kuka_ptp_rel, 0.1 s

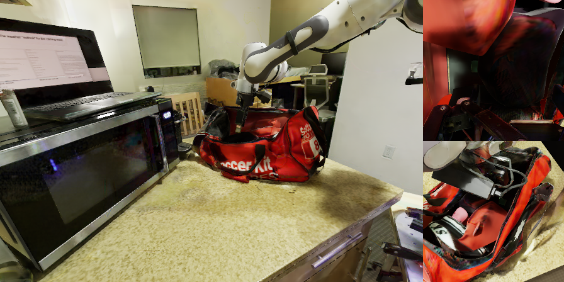R joints -18 27 8 -93 1 129 -25, 708 -116 128, 15 5 -99, -26 96 0, 87. Camera 346 617 406, 54 -76 -37, -83 -56 -5

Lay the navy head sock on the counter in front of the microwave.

PTP_REL {A1 0.05, A2 0.49, A3 -0.01, A4 0.11, A5 -0.08, A6 0.36, A7 0.05}
GRIP(88.2)
